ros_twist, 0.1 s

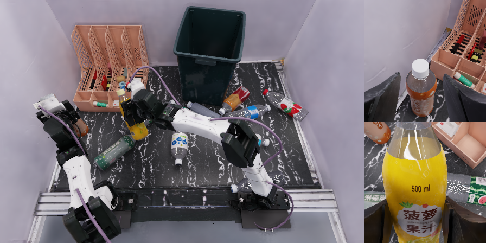R 313 226 187, 52 71 -47, 70 -67 -24, 52. L 288 479 263, 85 52 -1, 52 -85 0, 55. Camera -179 4 954, 51 1 -86, 0 -100 -2

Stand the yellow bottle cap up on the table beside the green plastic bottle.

right_twist: {linear: {x: 0.026, y: 0.078, z: -0.004}, angular: {x: 0.17, y: -0.35, z: 0.06}}
right_gripper: {position: 0.012}
left_twist: {linear: {x: 0.000, y: 0.000, z: 0.000}, angular: {x: 0.00, y: 0.00, z: 0.00}}
left_gripper: {position: 0.056}
